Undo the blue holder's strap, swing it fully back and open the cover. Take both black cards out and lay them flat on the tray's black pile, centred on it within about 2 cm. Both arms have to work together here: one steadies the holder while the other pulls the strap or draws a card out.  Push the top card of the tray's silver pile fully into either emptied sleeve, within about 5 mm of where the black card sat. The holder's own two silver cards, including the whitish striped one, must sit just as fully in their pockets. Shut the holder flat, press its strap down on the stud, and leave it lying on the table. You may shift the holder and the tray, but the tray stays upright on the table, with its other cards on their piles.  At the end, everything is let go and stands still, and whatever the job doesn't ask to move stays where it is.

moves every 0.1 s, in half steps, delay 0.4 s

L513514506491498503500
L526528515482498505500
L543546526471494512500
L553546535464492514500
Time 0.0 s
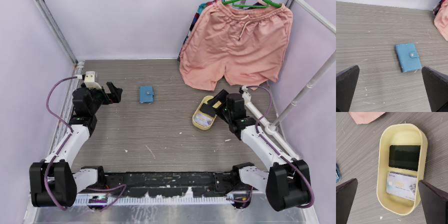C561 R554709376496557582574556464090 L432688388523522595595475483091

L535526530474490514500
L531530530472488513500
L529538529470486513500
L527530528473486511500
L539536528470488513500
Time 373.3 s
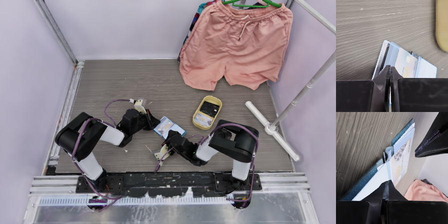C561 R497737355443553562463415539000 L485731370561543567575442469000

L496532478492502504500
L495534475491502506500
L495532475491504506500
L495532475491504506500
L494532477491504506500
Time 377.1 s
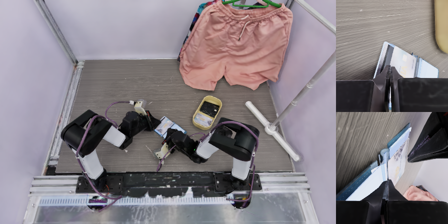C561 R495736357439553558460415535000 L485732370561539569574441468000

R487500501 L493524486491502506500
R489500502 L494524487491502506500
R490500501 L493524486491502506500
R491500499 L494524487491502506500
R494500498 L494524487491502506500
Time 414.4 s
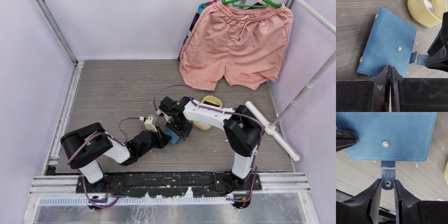C561 R515728345497600507568497574020 L499731348563538568572439467000

R481494499501498510490 L489528488493504510500
R487494494500498507490 L489528488493504510500
R488494492498498506490 L489526488493504510500
R489494491498498506490 L490526486493504510500
R492494490 L490526486493504510500
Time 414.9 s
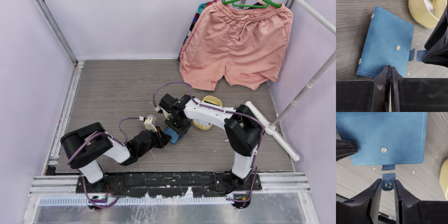C561 R513727348492599511568497573020 L499731348562538568573439468000

R492494490 L489526488493504510500
R492496490 L490528486493504510500
R493496488 L490528486493504510500
R493496488 L490528486493504510500
R493496488 L490528486493504510500
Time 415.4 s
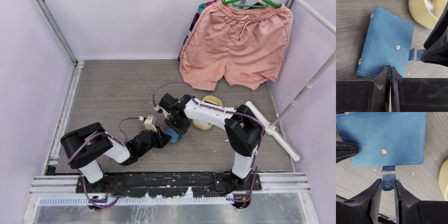C561 R512727349491599512568497574020 L499731348562538569573439468000

R493496488 L490528486493504510500
R493496488495500504519 L490528486493504510500
R493498488495500504519 L490528486493504510500
R500498486496500499516 L490526486493504510500
R543520471490502479500 L491522489494504508500
R571544465484506466500 L491522489494504508500
R574546468484506463500 L491520489494504508500
R573546467483504465500 L491522489494504508500
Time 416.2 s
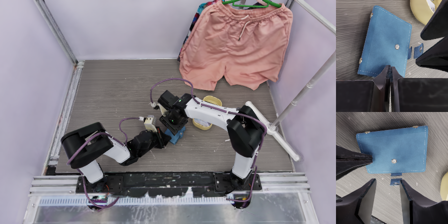C561 R504722351476596516566504575037 L499731348562539568573440468000

R563540470485504468500 L491522489494504508500
R550530476488502475500 L491522489494504508500
R534516482492500483500 L491520489494504508500
R518504491494500491500 L491522489494504508500
R508498496 L491522489494504508500
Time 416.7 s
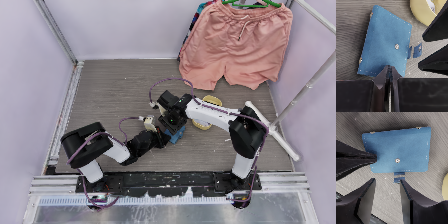C561 R506724349480597514566503575037 L499731348562539568573440468000

L491522489494504508500
R498498503 L491520489494504508500
R495498504 L491522489494504508500
R494498506 L491522489494504508500
R494496506 L491522489494504508500
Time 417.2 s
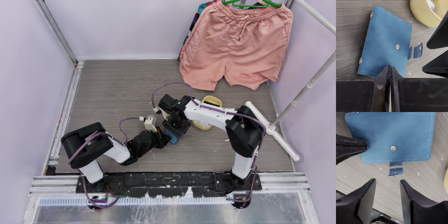C561 R511726346489599510567500574037 L499731348562539568573440468000

R492496504 L491522489494504508500
R492496504 L491520489494504508500
R493496503 L491520489494504508500
R493496503 L491522489494504508500
R496496502508496510500 L491522489494504508500
R499494502512490515500 L491522489494504508500
R508494498519484525500 L491522489494504508500
R516490494525478531500 L491522489494504508500
R515484496531476540500 L491522489494504508500
R505482503535476545500 L491520489494504508500
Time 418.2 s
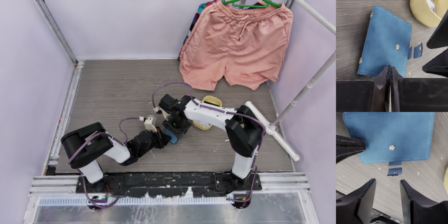C561 R511727347488599511567500575037 L499731348562539568573440468000

R498486506537480546500 L491522489494504508500
R494490508536486548500 L491522489494504508500
R490492508536490548500 L491522489494504508500
R489490509536494550500 L491522489494504508500
R485488512534494547500 L491522489494504508500
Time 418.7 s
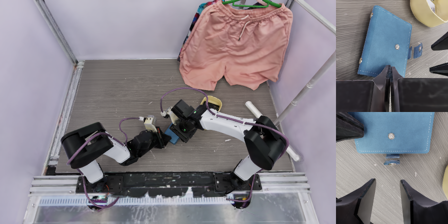C561 R516727344471594520559501581037 L499731348562539568573440468000

R482484512532494543500 L491522489494504508500
R481482514527494535500 L491520489494504508500
R481482511522496529500 L491520489494504508500
R484484509517496521500 L491520489494504508500
R486484507513496516500 L491522489494504508500
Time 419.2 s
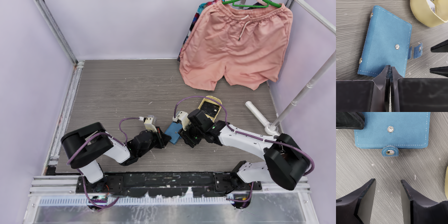C561 R519729343450580533557502582037 L499731348562539568573440468000

R489488505509496511500 L491522489494504508500
R493490503509498508500 L491522489494504508500
R496492499507498507500 L491520489494504508500
R497494498506498506500 L491522489494504508500
R496496499504498505500 L491520489494504508500
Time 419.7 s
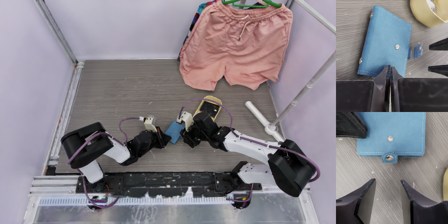C561 R518728345441571538556501583037 L499731348562539568573440468000

R497498501 L491522489494504508500
L491522489494504508500
L491520489494504508500
L491522489494504508500
L491522489494504508500
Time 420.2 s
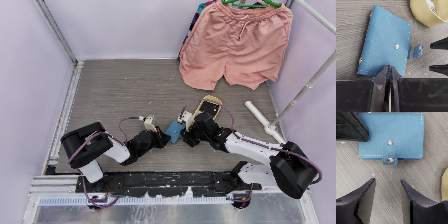C561 R517727345438568540555501583037 L499731348562539568573440468000

L491520489494504508500
R501502498499500497462 L491522489494504508500
R501502498499500497462 L491522489494504508500
R501502498499500497476 L491522489494504508500
L491520489494504508500
L491520489494504508500
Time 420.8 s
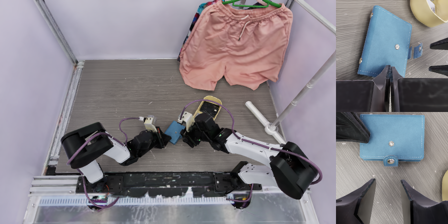C561 R517727345438567540555501584031 L499731348562539568573440468000

L491522489494504508500
L491522489494504508500
L491522489494504508500
R495500511502500504500 L491522489494504508500
R487500520504500508500 L491522489494504508500
R478500526504500508500 L491522489494504508500
R471498529504500505500 L491520489494504508500
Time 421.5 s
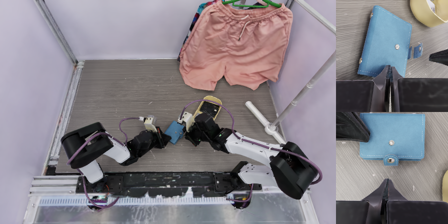C561 R517727345438568540555501584000 L499731348562539568573440468000

R466494530504500505500 L491520489494504508500
R458482534506500506500 L491522489494504508500
R449474541508500510500 L491522489494504508500
R449472541508500510500 L491522489494504508500
R459476533508500510500 L491522489494504508500
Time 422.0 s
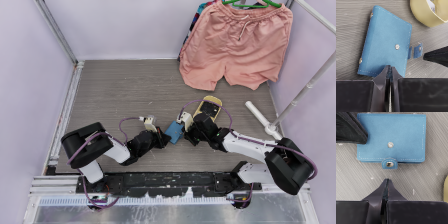C561 R516731346439570539555501584000 L499731348562539568573440468000

R464480529506502509500 L491520489494504508500
R465480527506502509500 L491520489494504508500
R462482528506502509500 L491522489494504508500
R464482529506502509500 L491522489494504508500
R462482528508502510500 L491522489494504508500
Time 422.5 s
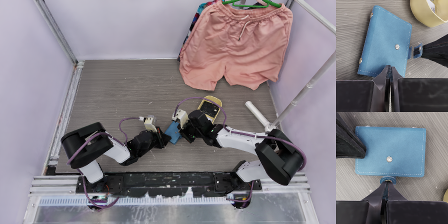C561 R512730349439569538554501584000 L499731348562539568573440468000

R461484529508502510500 L491520489494504508500
R461486529508502510500 L491520489494504508500
R465482527507502512500 L491520489494504508500
R473482523505504511500 L491522489494504508500
R478480519503504509500 L491522489494504508500
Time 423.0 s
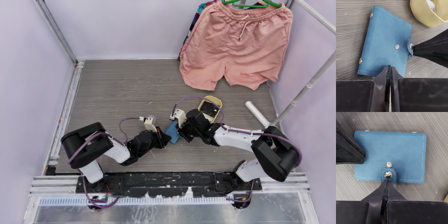C561 R509731351439570538553500584000 L499731348562539568573440468000

R479482517503504509500 L491522489494504508500
R479482517503504509500 L491520489494504508500
R480482516503504509500 L491522489494504508500
R483482515503502507500 L491522489494504508500
R486486510504502505500 L491520489494504508500
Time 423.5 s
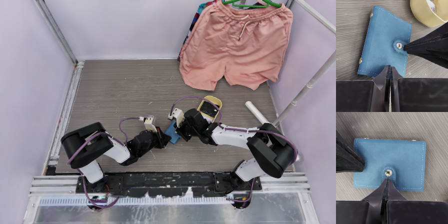C561 R508732352438568539553500585000 L499731348562539568573440468000

R492492504 L491522489494504508500
L491520489494504508500
R504504498 L491520489494504508500
R506506499 L491522489494504508500
R504506498 L491522489494504508500
